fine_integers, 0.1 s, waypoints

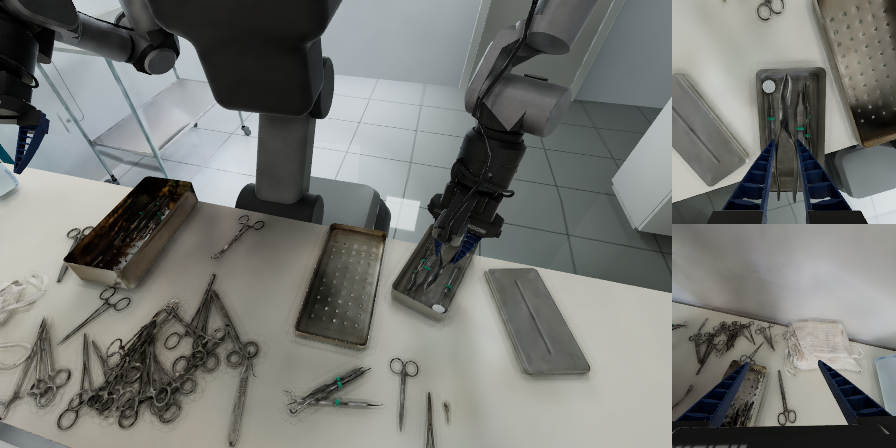R 338 -313 231, 78 21 -59, 28 -96 3, 101. L 179 427 59, 24 -8 -97, -32 -95 0, 29. Camera 620 328 536, -69 -18 -71, -25 97 0
33825,-31343,23120,-26842,-4038,-13668,10100,17931,42685,5874,30328,-4930,3917,2899

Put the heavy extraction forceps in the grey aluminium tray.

33825,-31343,23120,-26842,-4038,-13668,10100,18058,42567,3279,30335,-4963,4017,0
